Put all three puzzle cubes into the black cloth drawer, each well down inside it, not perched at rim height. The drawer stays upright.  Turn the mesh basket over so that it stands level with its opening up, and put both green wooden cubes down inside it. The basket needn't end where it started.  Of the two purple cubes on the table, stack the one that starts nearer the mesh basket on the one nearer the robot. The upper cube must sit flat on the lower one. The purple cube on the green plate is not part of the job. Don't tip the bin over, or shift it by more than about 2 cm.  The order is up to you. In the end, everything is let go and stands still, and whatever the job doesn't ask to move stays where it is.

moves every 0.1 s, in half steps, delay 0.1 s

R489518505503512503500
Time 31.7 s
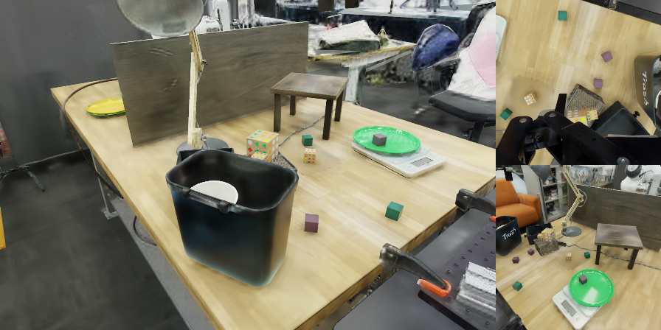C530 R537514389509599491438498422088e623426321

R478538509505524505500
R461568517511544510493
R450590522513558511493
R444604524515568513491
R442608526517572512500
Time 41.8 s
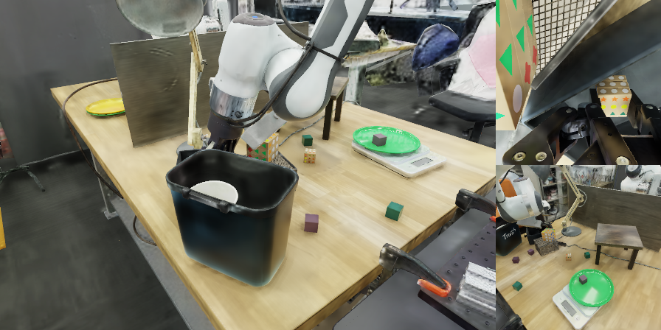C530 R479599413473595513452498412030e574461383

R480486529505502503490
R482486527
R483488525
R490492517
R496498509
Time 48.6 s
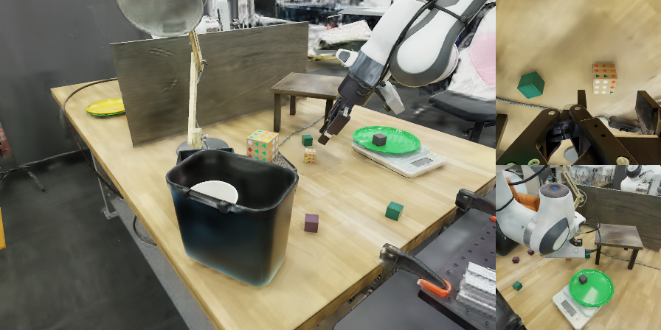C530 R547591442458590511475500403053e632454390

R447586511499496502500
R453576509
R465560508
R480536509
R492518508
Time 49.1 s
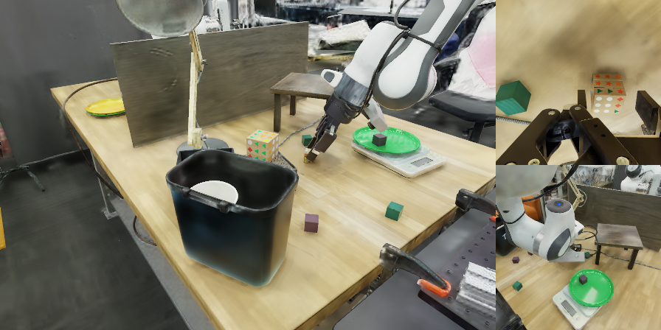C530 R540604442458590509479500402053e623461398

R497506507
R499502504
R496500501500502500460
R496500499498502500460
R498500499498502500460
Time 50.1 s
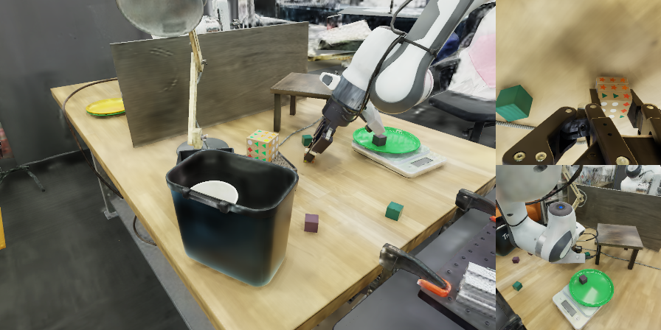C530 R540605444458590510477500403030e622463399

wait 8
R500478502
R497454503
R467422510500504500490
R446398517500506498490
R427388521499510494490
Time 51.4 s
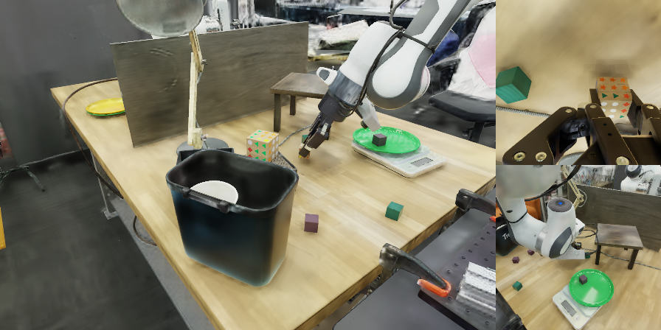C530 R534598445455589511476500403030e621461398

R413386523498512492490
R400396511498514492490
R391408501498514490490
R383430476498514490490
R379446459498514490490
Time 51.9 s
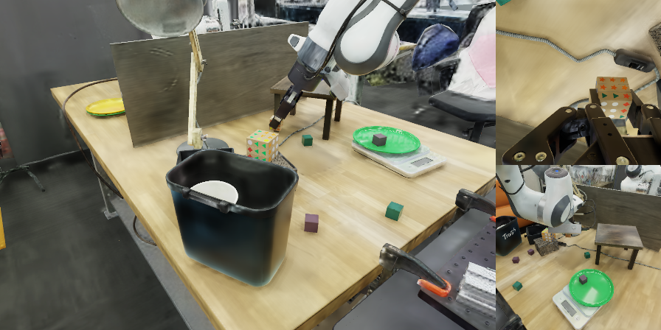C530 R512580447455588513469499405030e612454392

R385466441500516490490
R393482431500516490490
R404492418500516492490
R413494410503518493490
R434500396503518495490
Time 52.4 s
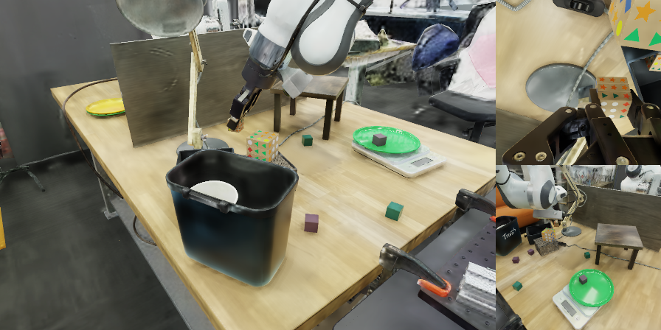C530 R489578433458590515463498407030e593450384

R450504386503518497490
R472506375501518498490
R491510368501516498490
R508508406501514498490
R518504444501510498490
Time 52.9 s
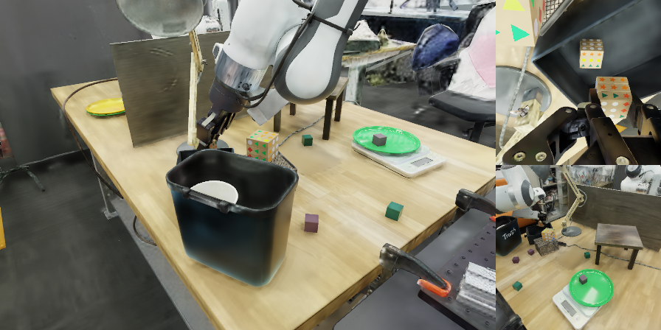C530 R476582407461590519455499411030e573448367

R522508487500508498490
R521516511500506500490
R511534522
R501554520
R488570517
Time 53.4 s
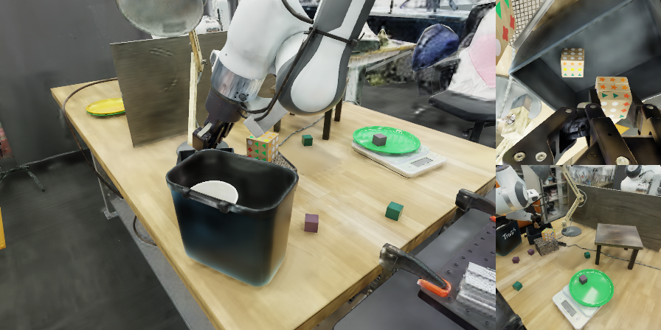C530 R476584405461590521454500411030e568449361

R476578520
R474566521
R478552522
R486534520
R492520518
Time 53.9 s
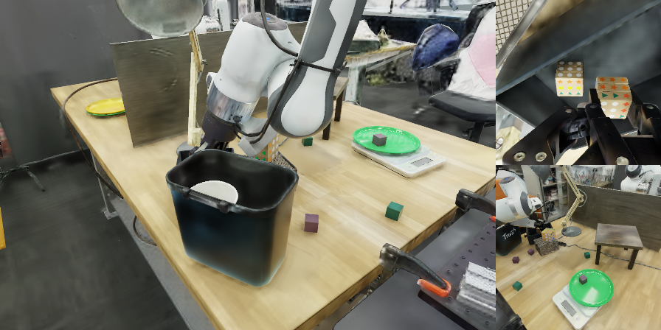C530 R473595407462590520454500411030e561456363

R497512515
R501506512
R505506511
R504506509
R506506509
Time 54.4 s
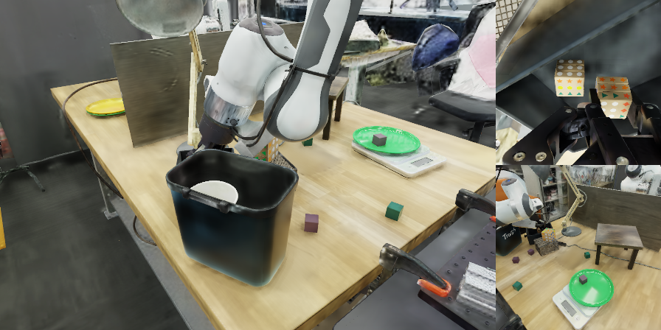C530 R472596408461590520453500412030e560458364

R506506507
R503504505
R503502503
hold
hold
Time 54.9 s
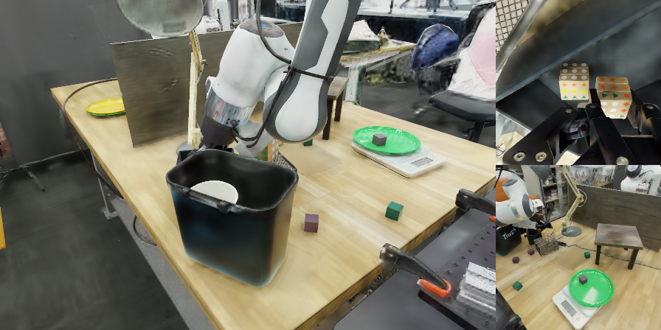C530 R472597409462590520452499412030e560458364

hold
hold
hold
R500500500500500500528
R500500500500500500528
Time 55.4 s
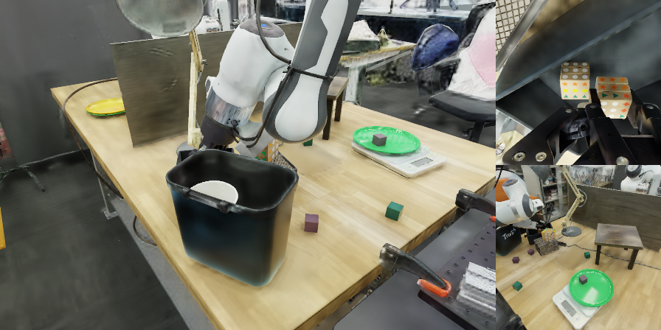C530 R472597409462590521452500412030e560458364

R500500500500502500528
R500500500500502500520
R500500500500500498511
hold
hold
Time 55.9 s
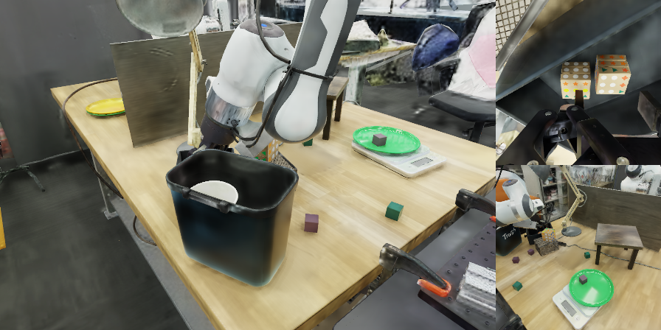C530 R472597409462590521452500412058e560458364

hold
hold
hold
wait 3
R508492498
R512482497
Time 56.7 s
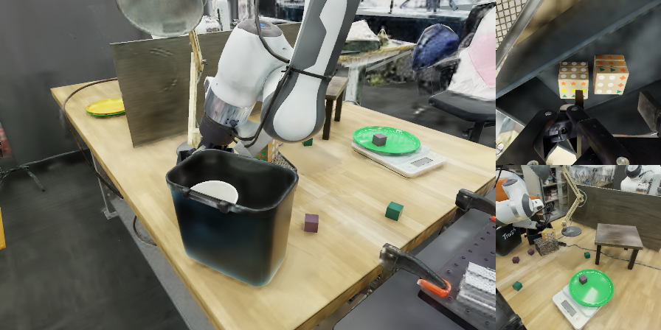C530 R472597408462590520452500412058e560458364

R524452490
R539422483
R561396479497502497500
R582380481496502491500
R605384500489502478510
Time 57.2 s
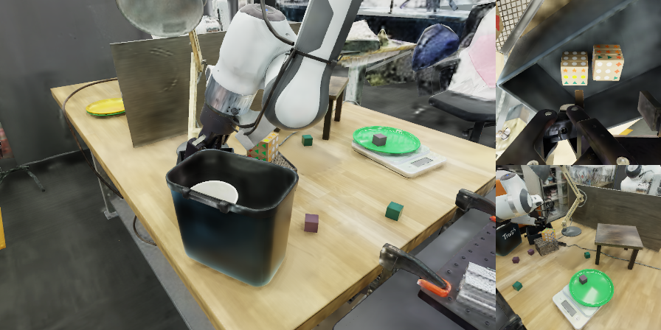C530 R473589408462590520452499412058e565453364

R624392520484502467510
R639412539480504460515
R643432546478504458507
R640458545476504458512
R631476543474504459507
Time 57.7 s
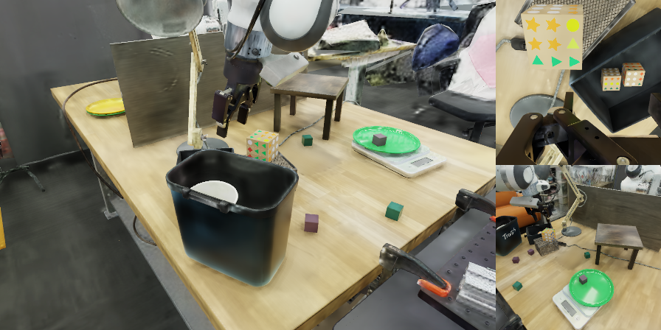C530 R494572416483598510449501414076e586440366

R591488530480502470506
R556492518485502481500
R523496503492502492500
R507500494495502497500
R501502494
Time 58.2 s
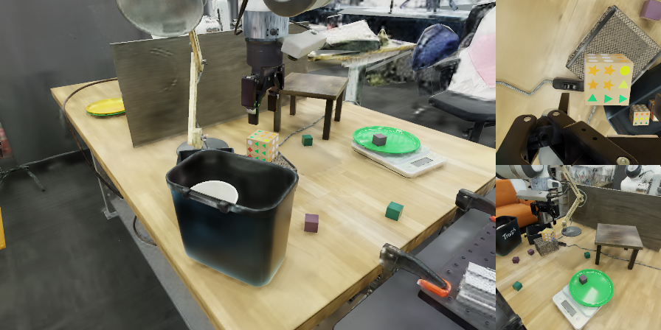C530 R509570421500600501449501414083e591438366

R501502494
R501502496
R501502496
hold
hold
hold
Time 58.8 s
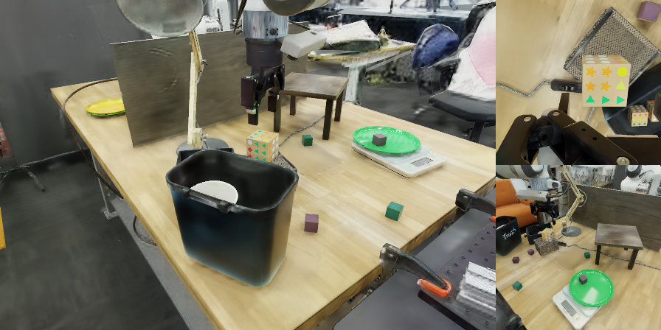C530 R509570421500600500448500415083e590438366

hold
R500526500
R499550502500496500500
R499580502
R496602507
R493590512504496501500
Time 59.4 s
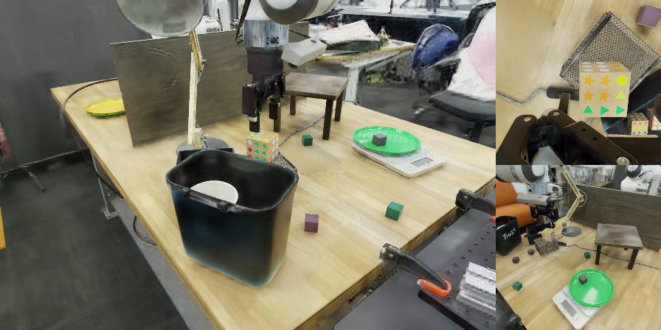C530 R510576420501600498449498414083e589440369

R491570513507498503500
R487538513507500503500
R485516516509502502500
R485504516509502502500
R487502515509502502500
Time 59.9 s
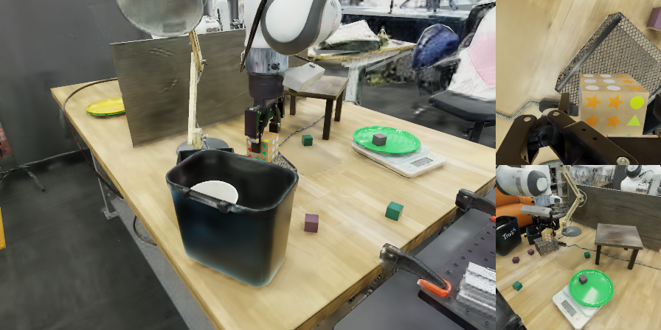C530 R510586419501600496451497413083e586445374

R491502514509502502460
R493504512509502502460
R492504510506502501460
R495504505504502501460
R497504503502502500460
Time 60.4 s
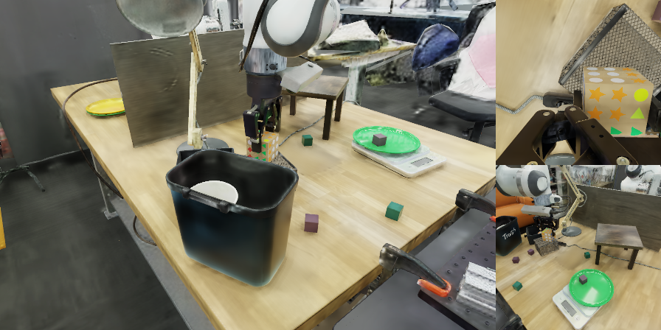C530 R509586421500600499450500413058e586445374

R499504502500500500460
R500504502500500500460
R500504502500500500460
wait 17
R501480494500502500490
R501456487500504502490
R495446444503526505490
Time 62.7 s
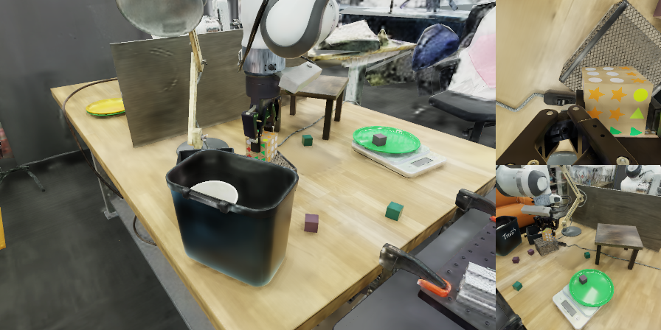C530 R508586421500600500450500414056e585445373

R490436399506548509490
R482434363509564512490
R481438344511570514490
R467444370515574511490
R455450404517576510490
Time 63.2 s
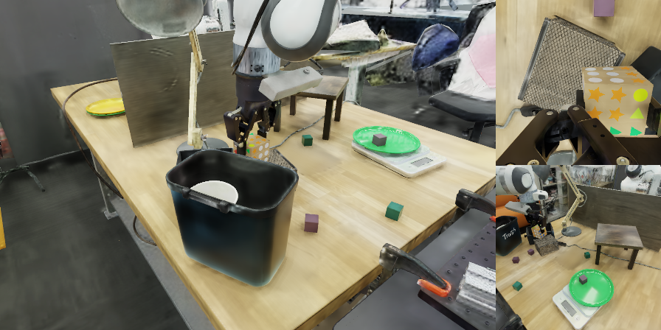C530 R501582405495600505426499433056e583441365

R425458454518578508490
R401466489520578508490
R392476511518570506490
R393488523515562503490
R425500522510542500490
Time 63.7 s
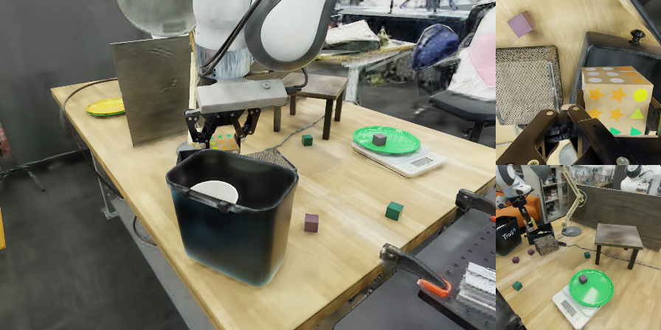C530 R485577396494598518404499474056e576440356

R457504516505526497490
R484524512503514495490
R498538511501508496490
R504550507
R499558502
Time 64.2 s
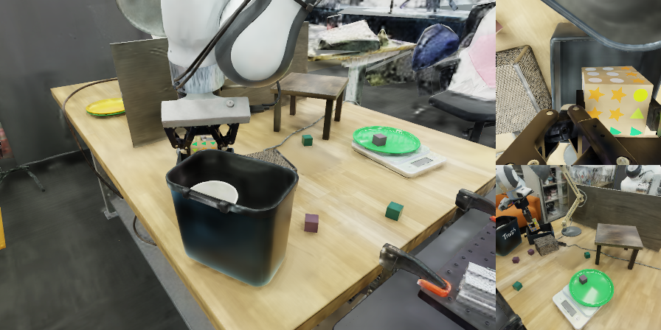C530 R478583399497597522401500487056e567447357

R494544499
R491528498
R489508498
R492496500
R496496499
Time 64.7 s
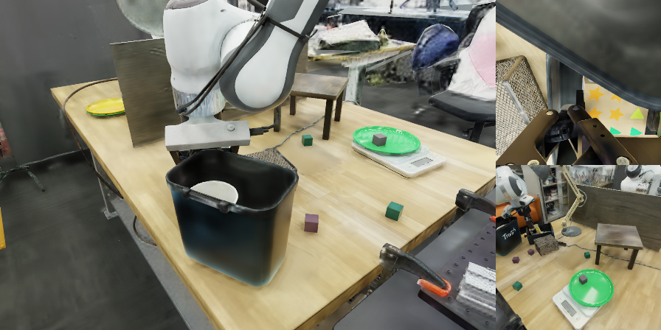C530 R478592399498597522401501488056e563452359

R496494499
R498494499
R498494499
R498494499
R498494499
R498494499
R498494499
R500496498
R500496498
R501496496
R501496496
R501496496
R501496496498500500527
R501496496500500500527
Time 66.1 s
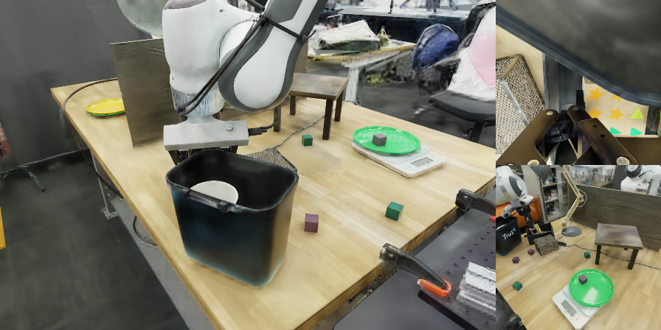C530 R477592400497597523401500488056e563452359

R501496498500500500527
R502496500500500500520
R502496500500500500511
R504498499
R504498499
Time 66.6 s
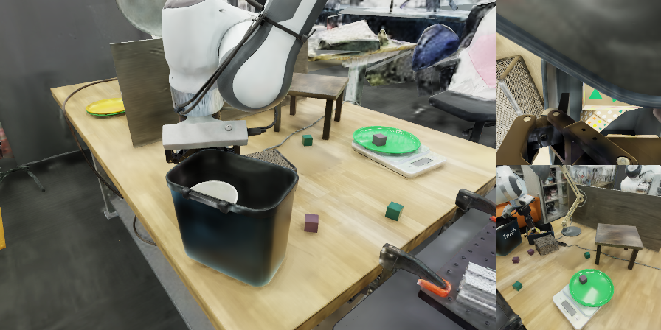C530 R477592399497597523401500488083e563452359

R504498499
R504498499
R504500499
R504500499
R506500499
R506500499
R506490499
R503478497
R505438497
R507402496
R551416508499478496491
R593442519497460495491
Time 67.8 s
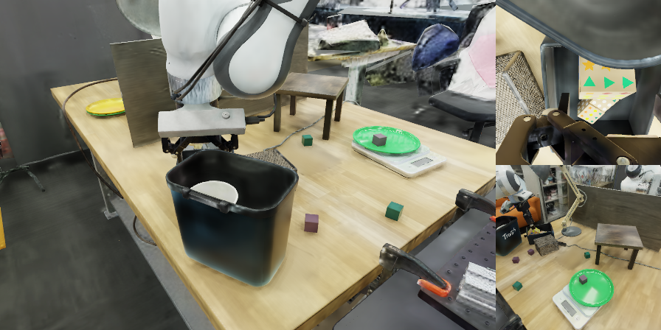C530 R476584399496597522401498489082e566448358

R637490521497446495482
R654524517495438497489
R656542490493432497481
R650544464496428499489
R638540439496428499480
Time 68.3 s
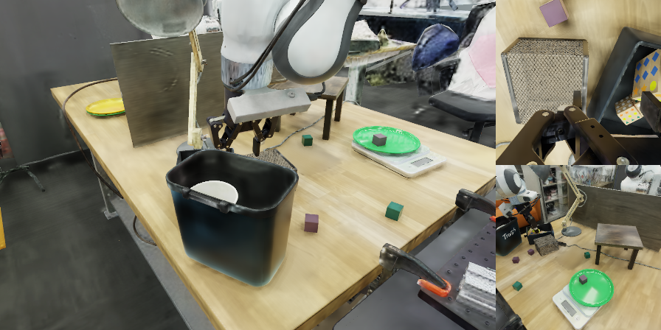C530 R502585401492598517411501455052e579440358

R630534424498428500490
R592518437500446500489
R558506457500462502500
R525494484502478501500
R506490501503486503500
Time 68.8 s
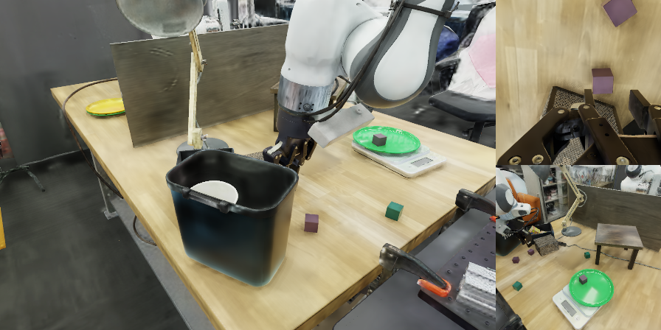C530 R519591390490599511427500432040e585437359

R498490509503490503500
R496492509503492503500
R496494509503492503500
R496494507503492503500
R497496507503494503500
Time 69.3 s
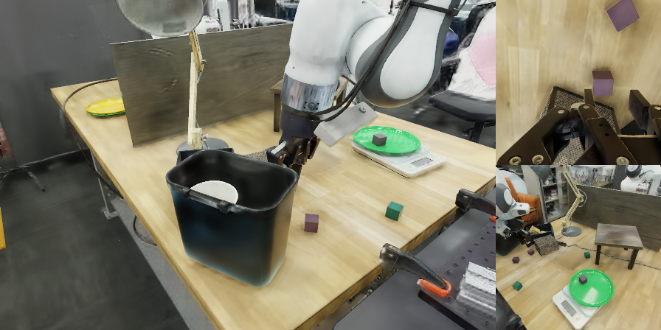C530 R519591390489599511429500429040e586436358

R499496506
R501498504
hold
hold
hold
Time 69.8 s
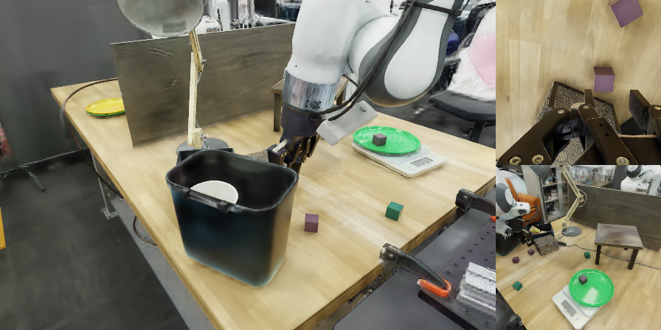C530 R519590391487598512431500428040e586436358

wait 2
R494524501
R491548506500498498500
R487578507
R478606509
R474600510
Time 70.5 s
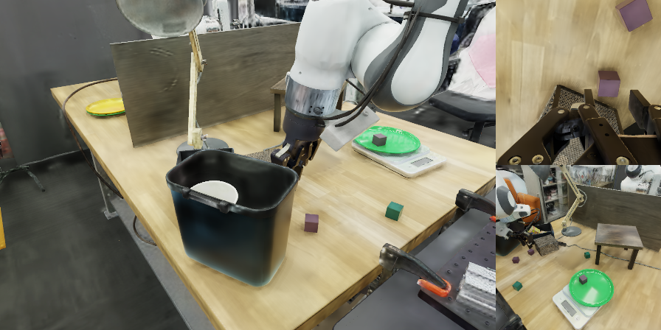C530 R521594392487598513432501426040e583438359

R474586510
R476560510
R478540511
R482526510
R483518508
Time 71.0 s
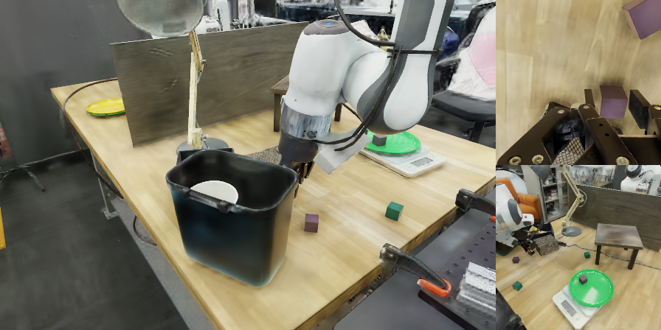C530 R519604392488599511433500426040e573445362

R485516506
R487518505
R489516505500502500460
R493514504500502500460
R494510501500500500463
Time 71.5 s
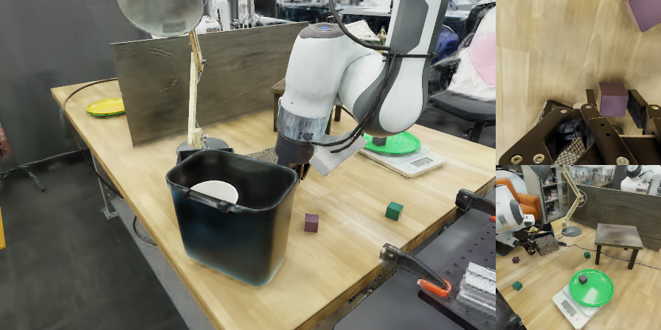C530 R518605393488599512432500427032e572446363

R498504500500500500473
R500504500500500500474
R502504500500500500474
R502504500500500500474
R502504500
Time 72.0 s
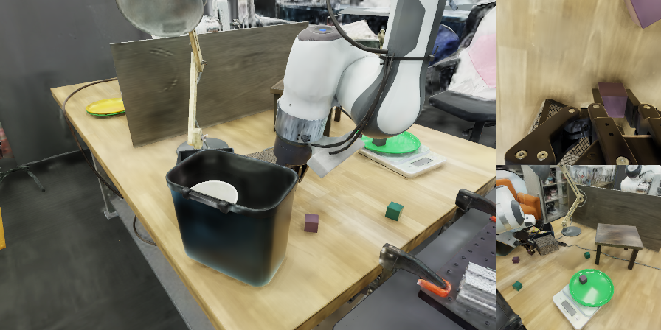C530 R517605393487598512432500427026e571447363

R502504500
R501504498
R502504500
R502504500
R502504500
R501504498
R501504498
R501504498
R502504500
R502504500
R502504500
R501504498
R502504500
R502504500
R502504500
R501504498
R505480495498498500490
R506456492498494500490
R523436468498472500490
R545420448501450498490
R571412434503434497490
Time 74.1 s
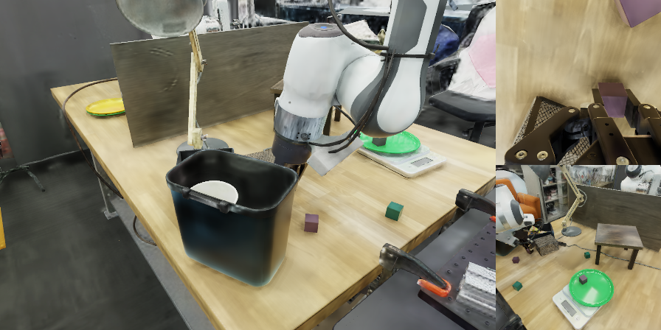C530 R515603390484598509439497421026e575445364

R587410424505426497490
R591424425507426496490
R594440430509428496490
R576480455509448496490
R556510474509468496490
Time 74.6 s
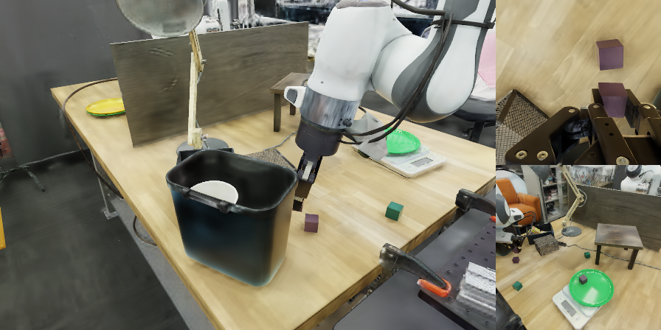C530 R524595377481598502472496404026e586438363

R535518490507482496490
R517518494506492499490e454508470
R504508493
Re489500488
R496492501
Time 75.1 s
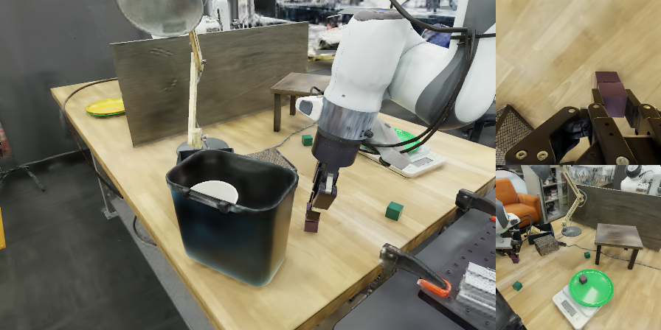C530 R530599374483599503482500402026e580439359

R497488505
R497492505
R496494501
R498498499
R497500497
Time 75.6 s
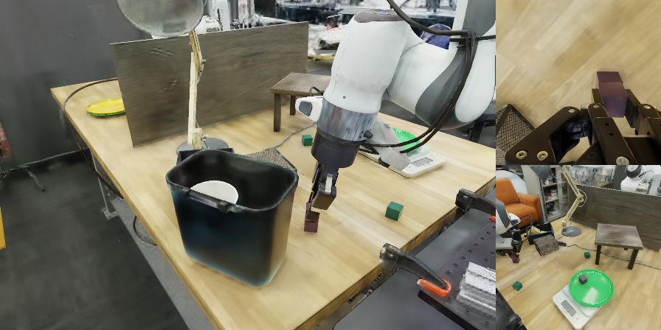C530 R530599375483598503483500402026e579439358

R498498499e502500500
Re505498503
hold
R501498494
R502498491
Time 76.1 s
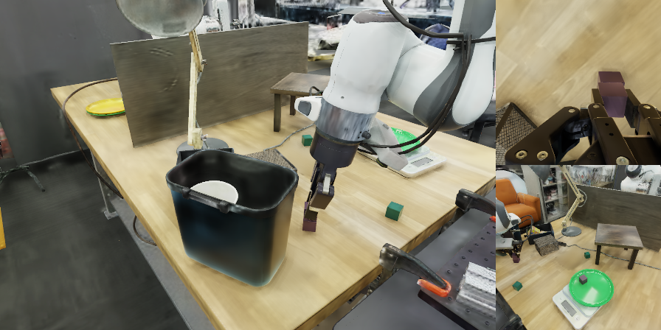C530 R530599376482598504482501402026e578440357

R504498491
R506498490
R506498492
R506498492
R506498492
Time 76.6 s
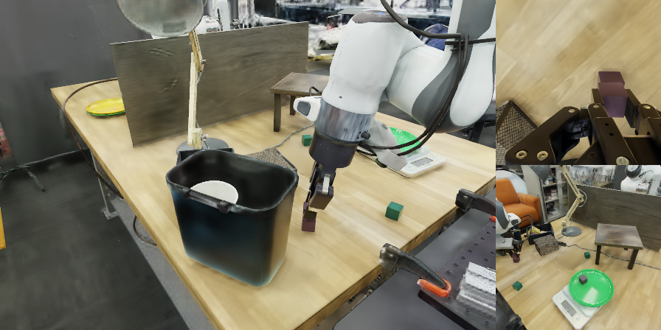C530 R529599376482598504483501402026e578440357

R507498494
R507498496
R506498501
R505498503
R503498505
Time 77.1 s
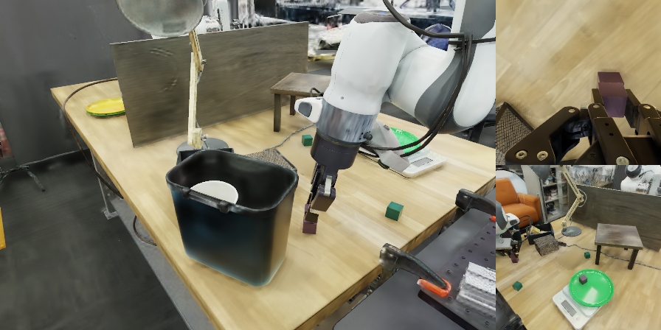C530 R530599374482598503483500401026e578439356

R501498506
R501498506
R499498506
R499498506
R499498504
R499498504
R499498504
R499498504
R499498504500500500528
R499498502500500500528
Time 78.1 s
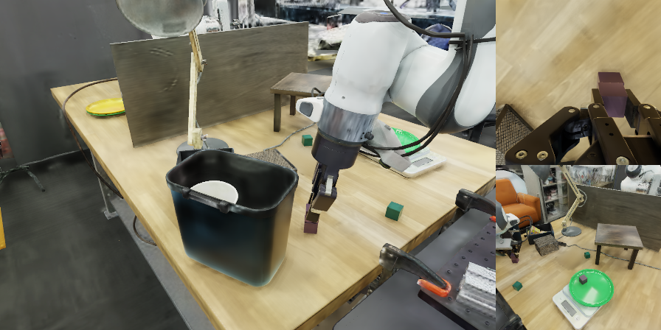C530 R530599374482598503483500402026e578439357

R499498502500498500528
R496498501500498500519
R496498499500498500511
R496498499
R496498501
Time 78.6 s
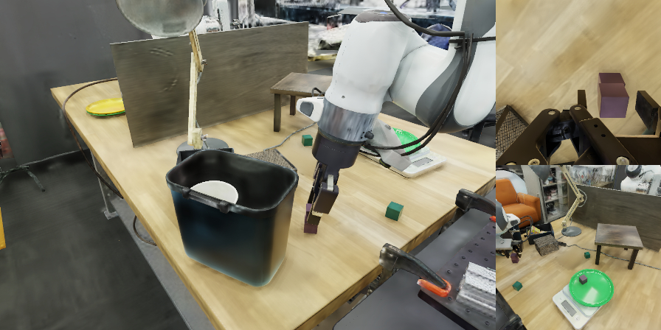C530 R530599375482598503483499402053e579439358

hold
hold
hold
hold
hold
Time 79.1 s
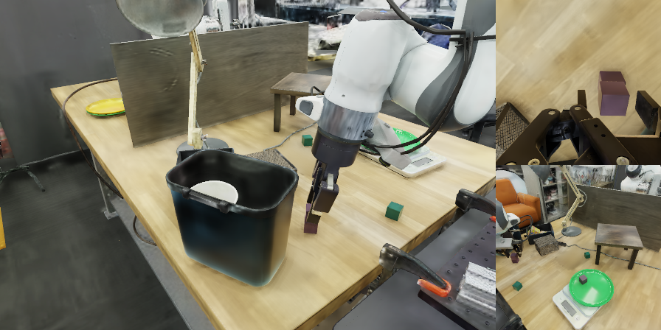C530 R530598375482598503484500401053e580439358

hold
R500492498
R500480498
R488448517500512500500
R478418538502522500500
R458420574502544500500e591462495
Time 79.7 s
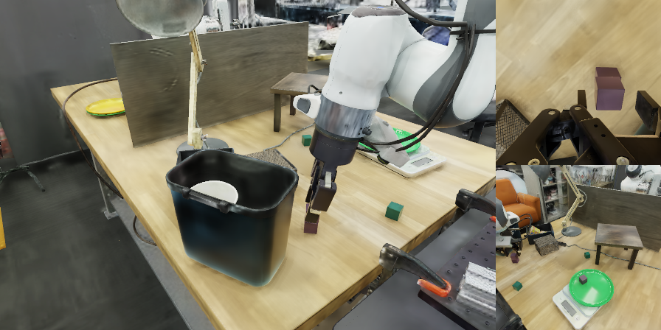C530 R529596375483598502482499402053e584438360

R444430602502560500500e556476495
R432446611502570500507
R422466603500572500507
R409482577496574501508
R396492556494576501500
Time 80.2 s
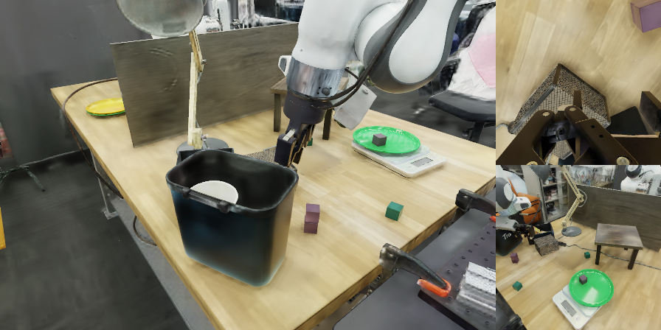C530 R518584394485598512447502416061e592434360

R382502532494576499506
R374508516492576500500
R365510495492576500506
R362512481492578502500
R357514470494578499506
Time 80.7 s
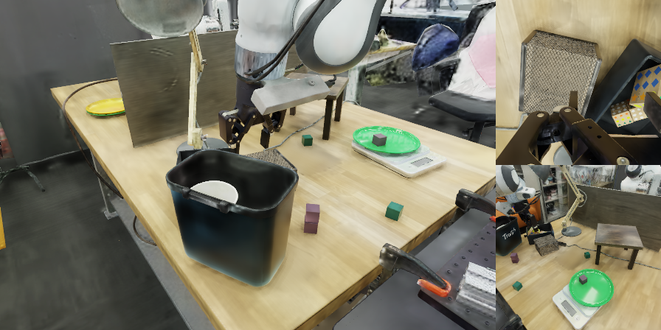C530 R498579401491598518414501450069e584438360

R355514462494578499500
R388520469494558499500
R423528477494538499500
R461534491493522497500
R485536497493512497500
